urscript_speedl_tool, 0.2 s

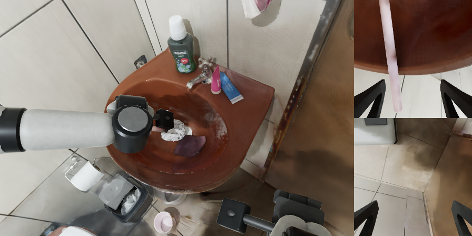R 95 477 22, 3 100 2, 38 -3 92, 89. L -240 487 287, -46 88 15, -1 16 -99, 66. Camera 559, -17 83 52, 98 20 0

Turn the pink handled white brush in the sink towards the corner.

speedl(in_tool([0.000, 0.000, 0.000, 0.00, 0.00, 0.00]), a=5) # right
rq_move(2) # right
speedl(in_tool([0.015, -0.023, 0.014, -0.01, -0.13, -0.07]), a=5) # left
rq_move(98) # left
